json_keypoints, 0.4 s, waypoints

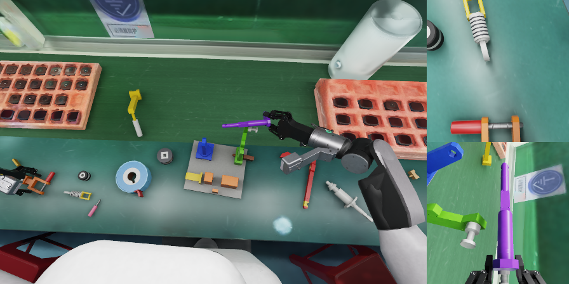R 439 -185 218, 53 77 -36, 48 8 88, 26. L 245 632 23, -6 -21 -98, -94 33 -1, 56. Camera 142 -32 841, 33 1 -94, 4 -100 0
{"right": {"points": [375.1, -277.3, 261.2, 428.0, -187.3, 197.9, 449.8, -183.5, 238.0]}, "left": {"points": [252.8, 656.7, 140.4, 209.4, 644.3, 22.9, 281.1, 618.9, 23.7]}}

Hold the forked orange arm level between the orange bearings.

{"right": {"points": [374.9, -277.4, 260.9, 431.6, -186.6, 204.6, 445.9, -184.2, 230.9]}, "left": {"points": [252.6, 656.2, 137.8, 209.7, 643.7, 20.2, 280.7, 618.7, 21.1]}}
